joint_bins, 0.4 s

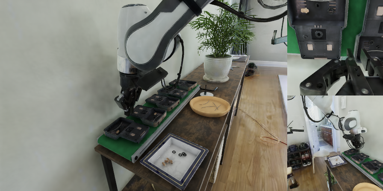R joints 9 40 -2 -92 -2 144 5, 735 91 95, 19 0 -98, -5 100 -1, 20. Camera 380 463 390, 55 -73 -42, -82 -57 -7

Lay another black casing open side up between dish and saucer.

99 121 126 122 134 110 105 57
